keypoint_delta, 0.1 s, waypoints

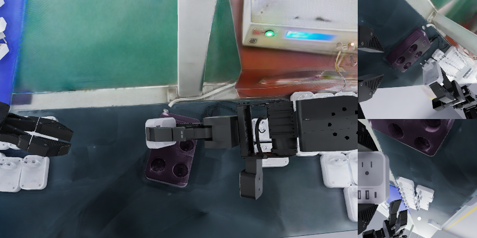R -43 595 176, -86 50 14, -51 -79 -33, 82. L -243 606 157, 87 46 -15, 19 -61 -77, 40. Camera 757, 0 95 32, 100 0 0

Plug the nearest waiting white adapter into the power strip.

R501496500486474486524541516 L495496500495511501496504496
